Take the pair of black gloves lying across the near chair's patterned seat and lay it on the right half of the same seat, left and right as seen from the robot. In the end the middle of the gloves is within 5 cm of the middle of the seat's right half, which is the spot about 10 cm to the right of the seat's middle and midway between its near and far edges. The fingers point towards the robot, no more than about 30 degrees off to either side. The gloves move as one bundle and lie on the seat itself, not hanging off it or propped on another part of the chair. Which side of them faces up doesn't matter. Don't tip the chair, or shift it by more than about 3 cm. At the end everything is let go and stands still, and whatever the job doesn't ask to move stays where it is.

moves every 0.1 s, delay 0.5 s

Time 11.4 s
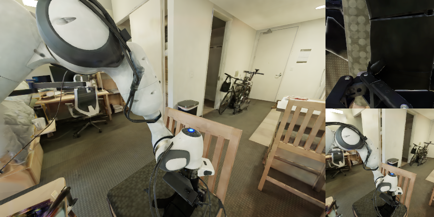C520 R531645336501600497433503574075e463490316

R505500510504503500490
R505500510504502500490
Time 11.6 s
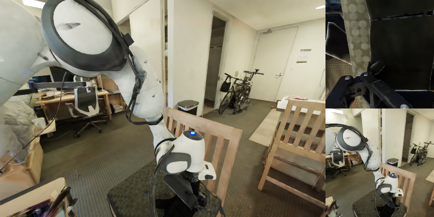C520 R531647335501600497436503577075e464492317

R505500510504502500490
R505500510504502500490
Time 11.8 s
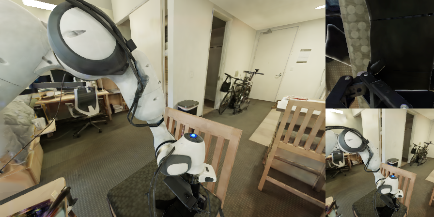C520 R532649335500600497437503577075e465493317

R505500510504502500490
R504500509503502500490
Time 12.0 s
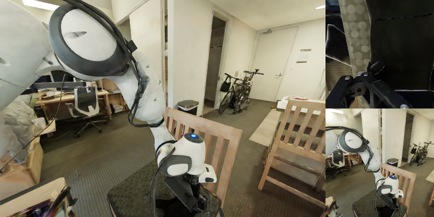C520 R532649335500600497437503578075e465493317

R503500506
R501500504
hold
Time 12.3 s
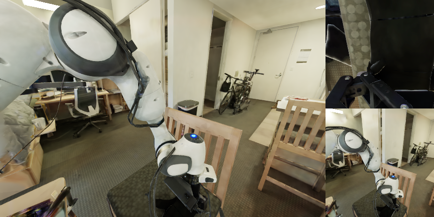C520 R532649335500600497438503578075e465493317

hold
hold
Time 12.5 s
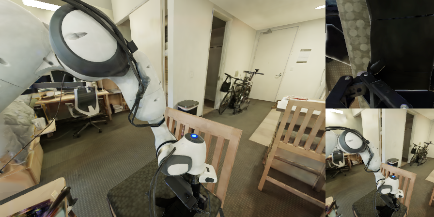C520 R533649336500600499439501579075e465493317

hold
hold
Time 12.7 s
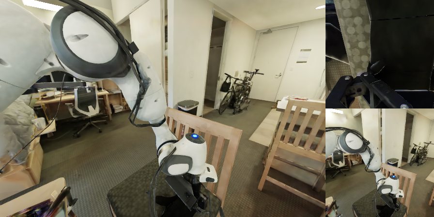C520 R533649337501600500439501580075e466494317

hold
hold
